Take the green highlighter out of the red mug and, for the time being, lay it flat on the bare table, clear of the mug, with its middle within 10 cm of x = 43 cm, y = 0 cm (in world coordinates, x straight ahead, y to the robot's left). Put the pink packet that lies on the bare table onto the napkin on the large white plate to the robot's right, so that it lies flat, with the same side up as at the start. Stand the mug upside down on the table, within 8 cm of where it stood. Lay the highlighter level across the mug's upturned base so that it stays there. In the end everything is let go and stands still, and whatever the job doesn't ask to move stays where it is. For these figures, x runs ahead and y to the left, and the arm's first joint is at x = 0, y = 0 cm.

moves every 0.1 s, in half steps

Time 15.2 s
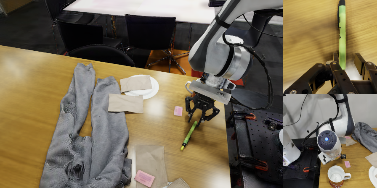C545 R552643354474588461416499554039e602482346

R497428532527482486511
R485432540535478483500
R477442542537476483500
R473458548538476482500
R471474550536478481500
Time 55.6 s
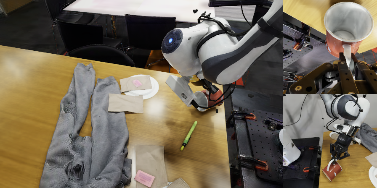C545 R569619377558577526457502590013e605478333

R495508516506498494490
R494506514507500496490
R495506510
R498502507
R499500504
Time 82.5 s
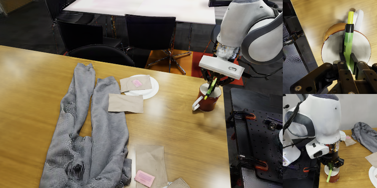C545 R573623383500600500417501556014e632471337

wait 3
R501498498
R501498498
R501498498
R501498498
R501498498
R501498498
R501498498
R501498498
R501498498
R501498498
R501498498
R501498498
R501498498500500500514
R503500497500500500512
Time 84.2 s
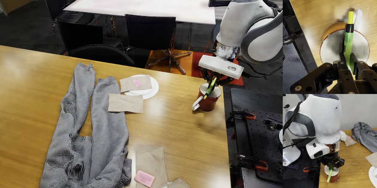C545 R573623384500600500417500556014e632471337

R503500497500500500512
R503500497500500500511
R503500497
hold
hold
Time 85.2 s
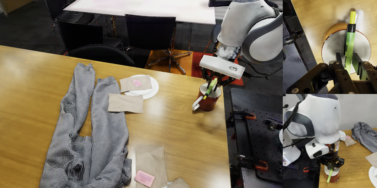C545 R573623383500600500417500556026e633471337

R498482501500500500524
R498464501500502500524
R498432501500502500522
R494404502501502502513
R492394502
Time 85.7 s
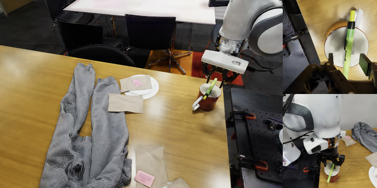C545 R574615383502600500416502555050e643471336

R492394500
R494426500
R493456498
R495482497
R496498499
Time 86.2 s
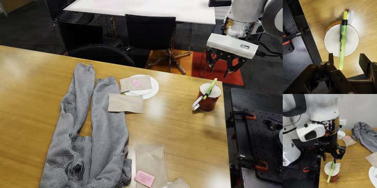C545 R574604383499600500417499555050e657472332

R496504499
R496504499
R496504499
R496504501
R497504503
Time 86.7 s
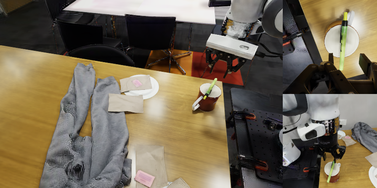C545 R574604383500600500417500556050e657472332

R497504503
R495502504
R495500504
R494498502
R494498500
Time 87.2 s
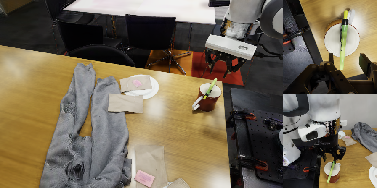C545 R574604383501600500417500556050e656472332

R496498499
hold
hold
hold
hold
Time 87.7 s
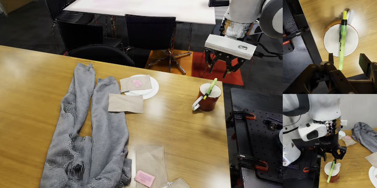C545 R573604384500600500417500556050e656472332

hold
hold
hold
hold
hold
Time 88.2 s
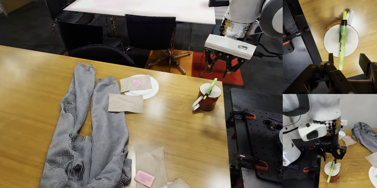C545 R573604383500600500417500556050e656472332

hold
hold
hold
hold
hold
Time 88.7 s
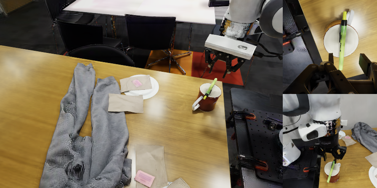C545 R573604383500600500417500556050e656472332

done
